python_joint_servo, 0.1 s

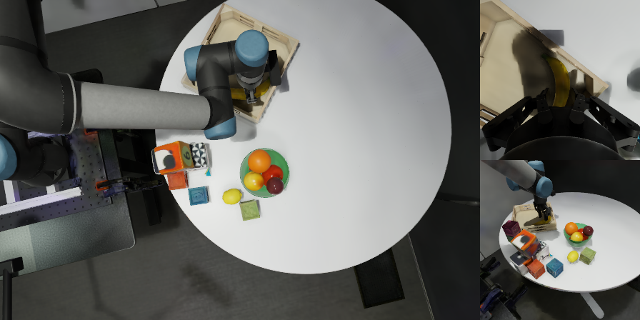R joints -184 -51 94 -133 -90 0, 659 91 62, 0 0 -100, -7 -100 0, 49. Camera 562 -201 990, 2 8 -100, 97 -22 0
arm.servo_j([-3.208, -0.892, 1.647, -2.320, -1.568, 0.008])
arm.gripper.move(0.049)

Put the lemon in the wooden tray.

arm.servo_j([-3.209, -0.932, 1.636, -2.274, -1.565, 0.007])
